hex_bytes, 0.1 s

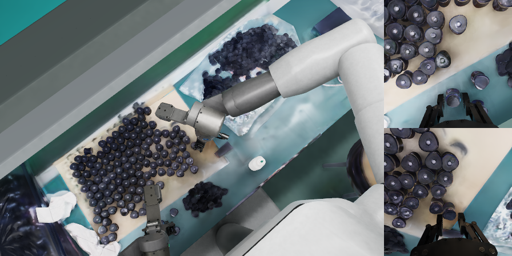R 33 1022 194, 1 100 0, 40 0 92, 26. L -90 1040 -49, -4 98 20, 99 1 15, 31. Camera 1054, 0 98 22, 100 0 0

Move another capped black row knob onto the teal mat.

8008008008048008098BF8058037F38008008008F2
